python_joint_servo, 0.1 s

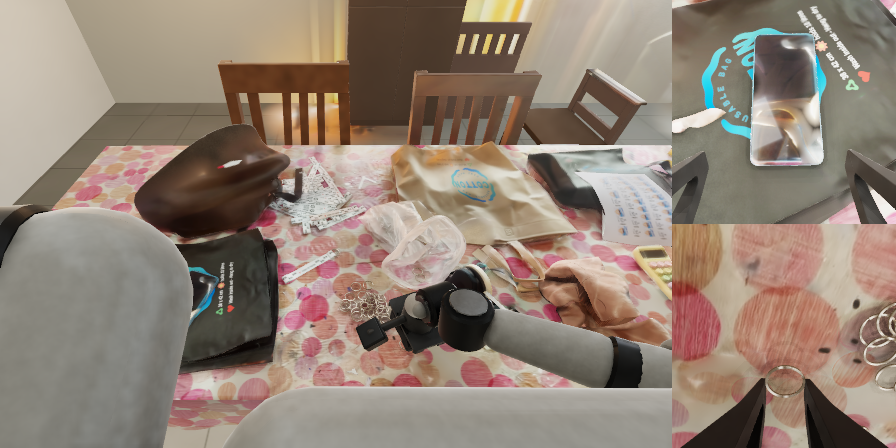R joints -13 46 -62 -123 -59 42 -75, 355 -80 34, 1 1 -100, 94 34 1, 24. L joints -15 99 -63 -104 66 -23 -10, 355 426 112, 68 -22 -69, -30 -95 1, 88. Torso joints 698. Base. Camera 64 61 658, 70 0 -71, 1 -100 0
right.servo_j([-0.231, 0.801, -1.080, -2.149, -1.029, 0.738, -1.317])
right.gripper.move(0.024)
left.servo_j([-0.253, 1.736, -1.104, -1.818, 1.149, -0.399, -0.169])
left.gripper.move(0.088)
torso.move(0.698)
base.move(0.000, 0.000, 0.000)

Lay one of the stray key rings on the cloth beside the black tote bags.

right.servo_j([-0.256, 0.821, -1.085, -2.188, -1.028, 0.753, -1.339])
right.gripper.move(0.019)
left.gripper.move(0.090)
